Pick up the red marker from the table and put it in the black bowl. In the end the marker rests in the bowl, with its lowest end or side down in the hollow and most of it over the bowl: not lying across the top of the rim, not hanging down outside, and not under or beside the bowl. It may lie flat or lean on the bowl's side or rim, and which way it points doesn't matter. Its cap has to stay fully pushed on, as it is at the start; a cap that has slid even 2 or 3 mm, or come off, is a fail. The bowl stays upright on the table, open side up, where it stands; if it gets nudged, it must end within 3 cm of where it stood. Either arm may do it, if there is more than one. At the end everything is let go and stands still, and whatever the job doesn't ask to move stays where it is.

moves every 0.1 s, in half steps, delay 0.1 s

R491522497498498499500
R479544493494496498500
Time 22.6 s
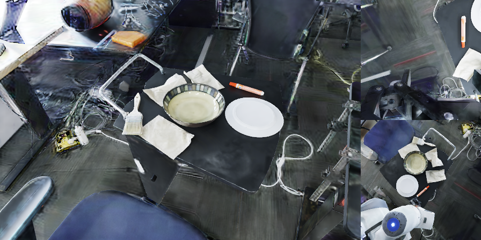C545 R581547433498596527436519426089e663450335

R460584489490494499500
R444618484485492499500
R432648482484490499500
R426666482482490498500
R427674484482488498500
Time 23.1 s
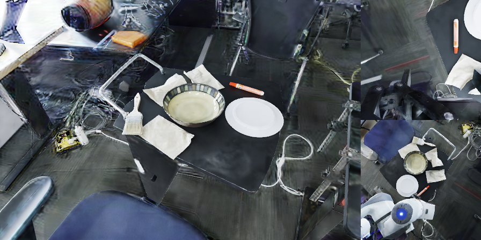C545 R573566429498598520439515422089e652451344

R429676487482488498500
R431674492484488497500
R434674497484490497500
R441666501484490497500
R446658503484488499500
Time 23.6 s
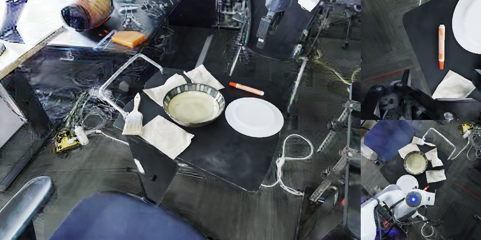C545 R564595425499599511443508418089e634458357

R458636507485490499500
R468616513485490499500
R478584516489492501500
R482560515491494501500
R485532514493496502500
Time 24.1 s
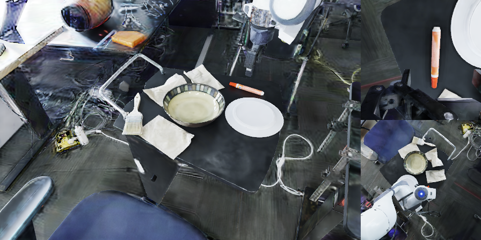C545 R560619424502600502448503415089e620469369

R486514510495498503500
R487502506
R490498505
R492498504
R493498502
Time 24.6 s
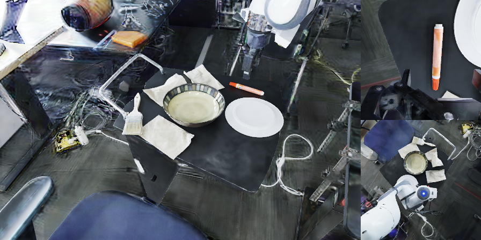C545 R559622425501600501449502414089e618472372

R497500503
hold
hold
hold
hold
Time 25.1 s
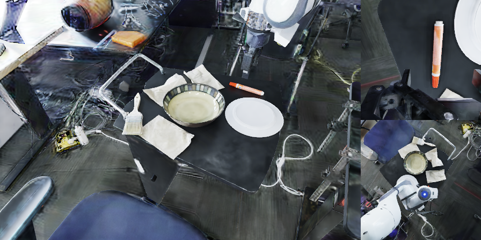C545 R558622426500600500449500414089e618472373

hold
hold
hold
hold
R501518498500500500460
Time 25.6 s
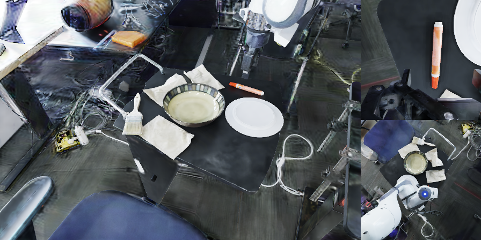C545 R558622426500600500449500414089e617473373

R501536498500500500460
R499554497502500501460
R496562501501502503466
R492560504503502503477
R492546506503502503487
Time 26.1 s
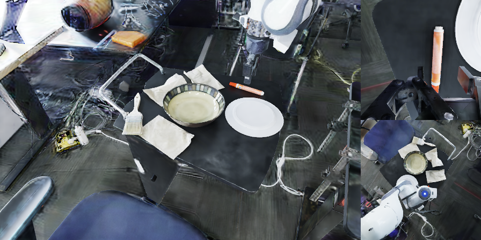C545 R559628424502600498449499414049e616476375

R489536507
R489528509505500504500
R489524507505500504500
R491522508505500504500
R492518506
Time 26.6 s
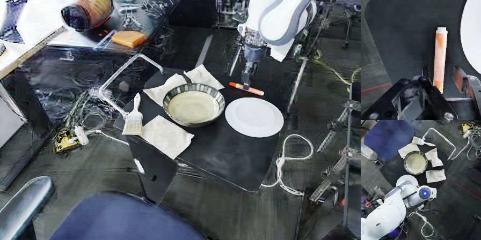C545 R559634425502600498449499414041e613480377

R492518506
R492520506
R492518506
R492514506
R492510506
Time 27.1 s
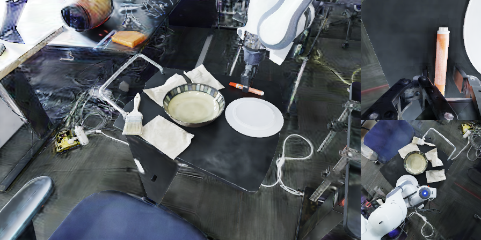C545 R559637425502600498449499414041e612482378

R492506504
R494502504
R495502503
hold
hold
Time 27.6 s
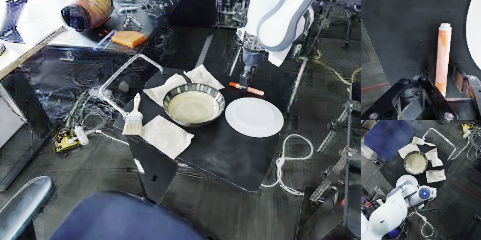C545 R558638426500600500449500414041e611483379

hold
R503500497
R505498497
R504498499
R506498500
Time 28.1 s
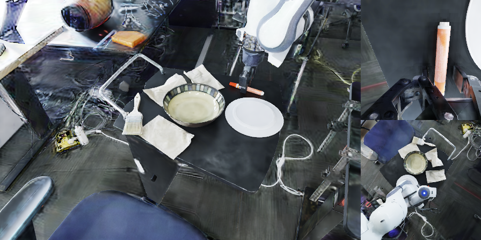C545 R557638425500600500449500414041e611483379

R506498500
R506498500
R504498501
hold
hold
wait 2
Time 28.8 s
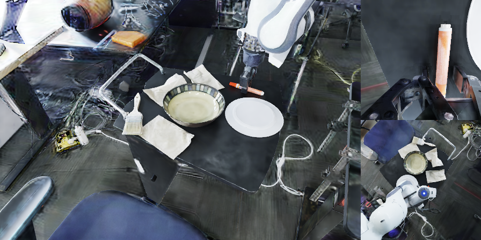C545 R558638426500600500449500414041e611483379

hold
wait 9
R503500499500500500460
R503500499500500500460
R503500499500500500464
R501500498500500500474
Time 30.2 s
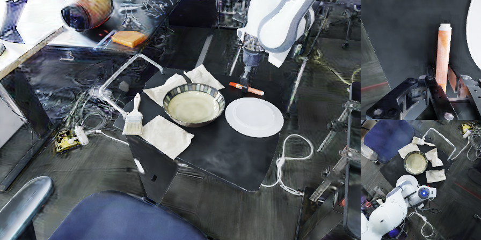C545 R558638425500600500449500414022e611483379

R500500500500500500484
R500500500500500500485
R500498500500500500485
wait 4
R498484499
R498468499
R490434492
R482406484
R461382466
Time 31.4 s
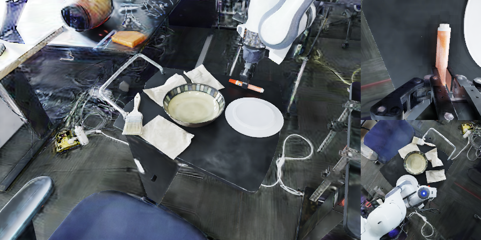C545 R557634426499600501449501414015e612480377

R443370449
R420382431
R403398419
R387428414
R377452415
